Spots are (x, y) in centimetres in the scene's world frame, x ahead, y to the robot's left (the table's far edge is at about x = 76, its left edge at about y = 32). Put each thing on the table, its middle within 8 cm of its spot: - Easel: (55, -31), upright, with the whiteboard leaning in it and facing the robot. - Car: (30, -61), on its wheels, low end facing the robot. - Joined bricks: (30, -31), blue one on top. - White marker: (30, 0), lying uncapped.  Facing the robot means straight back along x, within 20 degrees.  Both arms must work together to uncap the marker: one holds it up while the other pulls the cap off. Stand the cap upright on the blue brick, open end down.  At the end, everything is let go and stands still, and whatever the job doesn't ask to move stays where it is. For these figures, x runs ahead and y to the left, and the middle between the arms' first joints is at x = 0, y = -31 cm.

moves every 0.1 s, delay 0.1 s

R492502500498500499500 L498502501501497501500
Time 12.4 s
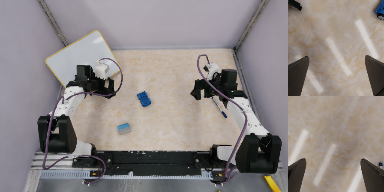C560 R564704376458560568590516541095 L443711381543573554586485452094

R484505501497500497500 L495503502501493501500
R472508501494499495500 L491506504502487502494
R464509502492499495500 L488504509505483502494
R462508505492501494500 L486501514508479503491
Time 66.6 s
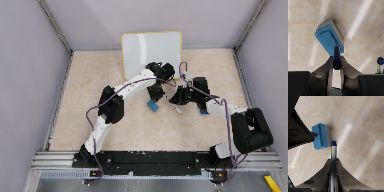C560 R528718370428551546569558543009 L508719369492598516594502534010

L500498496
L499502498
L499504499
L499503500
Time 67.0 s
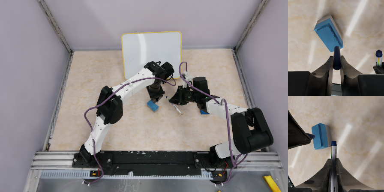C560 R528718370428551546569558543009 L508718368494599515594501533010

L499502501
L499502501
L499502501
L499502501
hold
L500502500
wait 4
L499503500
L498504500
L496505500
L495506500
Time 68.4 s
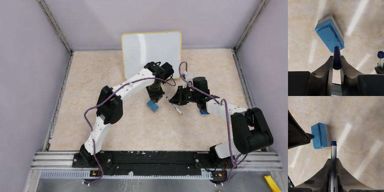C560 R528719370428552546569558543009 L507720367493599514594502534010

L494505501
L494502502
L496497503503500498491
L498494504503500498491
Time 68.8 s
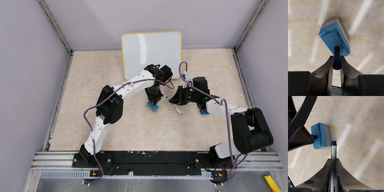C560 R528719370428552546569558543009 L505724366491599512594504534010

L499494504503500498491
L499493504
L499493503
L499493503
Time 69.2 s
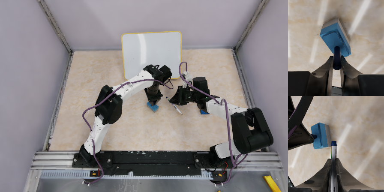C560 R528719370428552546569558543009 L505724367492599512594503533010

L499494503
L500494503
L500496502501500500491
L500500501
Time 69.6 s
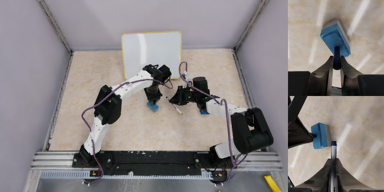C560 R528719370428552546569558543009 L505723367493599514594502534010

L500504500
L500506500499500502491
L499508500
L499510499498500503491
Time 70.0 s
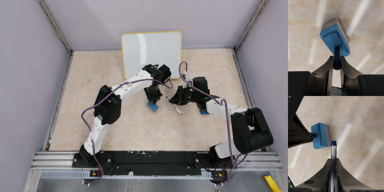C560 R528719370428552546569558543009 L505723367493599514594502534010

L499510499498500503491
L499509499498500503491
L499509499498500503491
L499509499498500503491
L499509499498500503491
L499509500498500503491
L499509499498500503491
L499509499498500502491
L498507498
L498506498
L498506498
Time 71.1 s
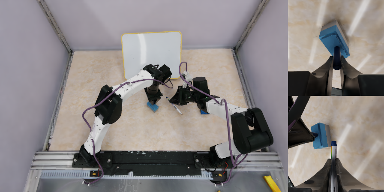C560 R528719370428552546569558543009 L505724368492599513594503534010

L498506498
L498505498
L498505498
L498505498
L498505498
L498505498
L498505498
L498505498
L498505498
L498503498
L499502498
L499499499500500500491
L500495500
L500492500502500499491
L500489500502500498491
L502486503
L503483505501500499491
L502482507500500500491
L500482509500500501491
L497483506
L496484504
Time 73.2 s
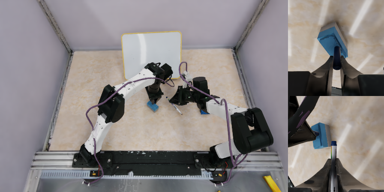C560 R528719370428552546569558543009 L506724369490599511594506534010

L496484502
L499484502502500497491
L500484502503501497491
L501484502503500497491
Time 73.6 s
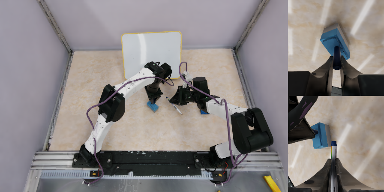C560 R528719370428552546569558543009 L504724369489599510594507534010

L501484502503500497491
L501484502503500497491
L501485502503500497491
L502485502503500497491
L502486502503500497491
L502488501502500498491
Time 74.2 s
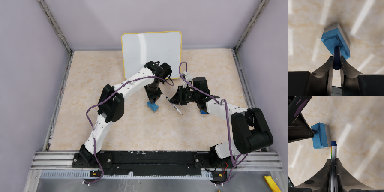C560 R528719370428552546569558543009 L504722370490599511594506533010

L501493501
L501498501
hold
hold
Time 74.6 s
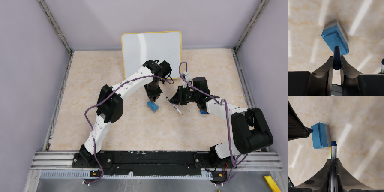C560 R528719370428552546569558543009 L505719370491599513594504533010

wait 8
L500503500
L499503500
L497505500
L495506500
L493508499
L492508499
L495505501
L498501502502500498491
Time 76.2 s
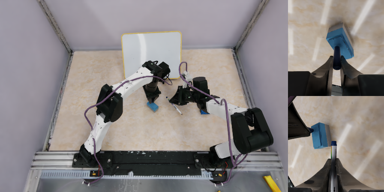C560 R528719370428552546569558543009 L501723369488599509594508534010

L501497503503500497491
L501496502503500497491
L502494502503500497491
L502494501503500497491
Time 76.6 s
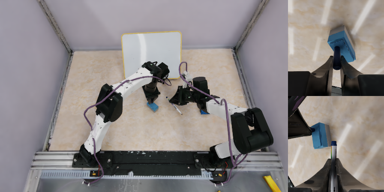C560 R528719370428552546569558543009 L501723369489599510594508534010

L501494501502500497491
L501495501502500498491
L501497501
L501502501
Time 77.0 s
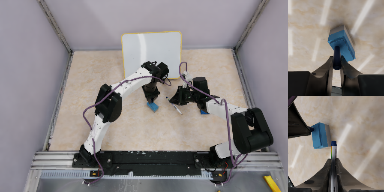C560 R528719370428552546569558543009 L501722370490599511594506534010

L501506500499500500491
L500509499
L500509499498501502491
L500512499498500502491
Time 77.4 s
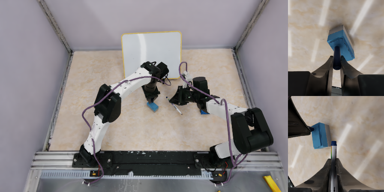C560 R528719370428552546569558543009 L501723370490599512594505534010

L500511499497500502491
L500511499497500502491
L500511499498500502491
L500511499498500502491
L500511499497500502491
L500511499497500502491
L500511499498500502491
L500510499
L500506499
L500506499
L500505499
L500505499
L500505499
L500505499
L500505499
L500505500
L500505500
L500505499
L500505499
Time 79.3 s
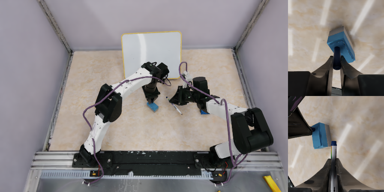C560 R528719370428552546569558543009 L501724370489599511594506533010

L500504499
L500503500
L500501500
L501498500500500499491
L501494500501500498491
L501490501502500498491
L501487501503500497491
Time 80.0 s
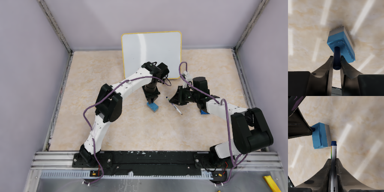C560 R528719370428552546569558543009 L501724370489599510594507533010

L505485503502500498491
L509482505501500499491
L511482505500500500491
L509483499
L502485492498500502491
L497485489
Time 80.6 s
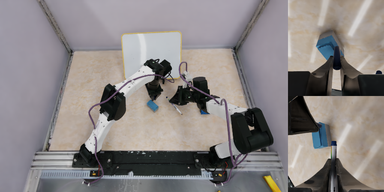C560 R528719370428552546569558543009 L505723374490599511594506533010

L498485489
L499485491
L500485492
L500486491
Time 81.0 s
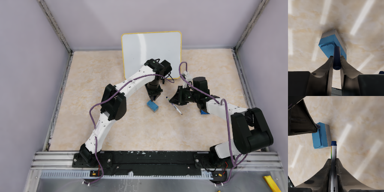C560 R528719370428552546569558543009 L505723373489599510594507534010

L500485492
L500486492
L500486492
L500486495
L499487497
L499488500
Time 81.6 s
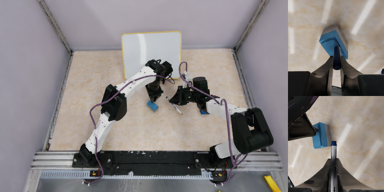C560 R528719370428552546569558543009 L505722371488599509594509534010

L499491501
L500496502
hold
L500503501
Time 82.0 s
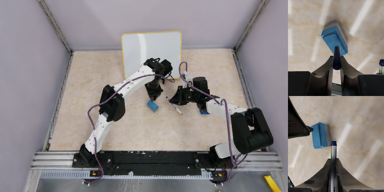C560 R528719370428552546569558543009 L505719371489599511594506534010

L500503501
L500503501
L500503501
L500503501
L500503501
L500503501
L500503501
L500503501
L499503500
L500504499
L500506496
L500507494
L502507493
L506502495
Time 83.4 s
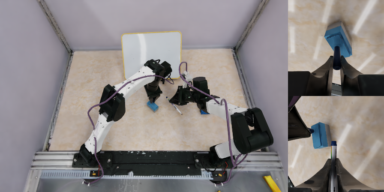C560 R528719370428552546569558543009 L503722369486599508594510534010

L508498497503500497491
L509494498504500496491
L508494499503500496491
L508494499503501496491
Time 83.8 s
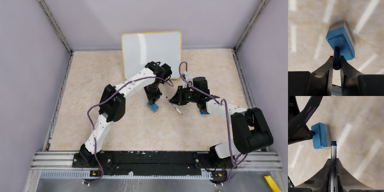C560 R528719370428552546569558543009 L503724368485599507593511534010

L508494499502501497491
L508494499502501497491
L508494499502501497491
L508494500502501497491
L506494500502500497491
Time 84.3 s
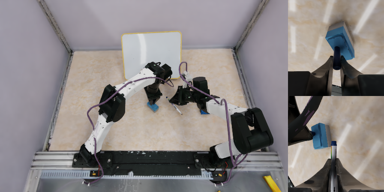C560 R528719370428552546569558543009 L504724367486599508594511534010

L504494501501500497491
L501494501
L499496501
hold
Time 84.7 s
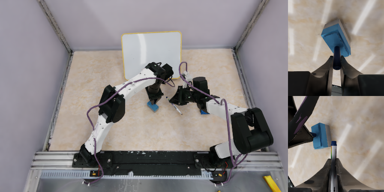C560 R528719370428552546569558543009 L505722368488599510594508533010

hold
hold
hold
hold
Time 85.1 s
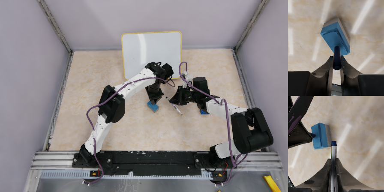C560 R528719370428552546569558543009 L506722367489599510594507533010

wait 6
L499501500501500501491
L498503500500500502491
L498505500
L499506501
L499508501499500502491
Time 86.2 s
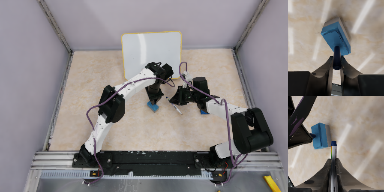C560 R528719370428552546569558543009 L505722367489599509594508533010

L499509501
L499510501499500503491
L500510501
L500510501
L500510501
L499510501
L499510501
L499510501
L499510501
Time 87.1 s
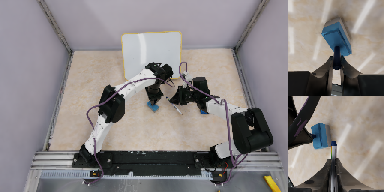C560 R528719370428552546569558543009 L505723367488599508594509533010

L500508502
L499505501
L499502502
L499502501
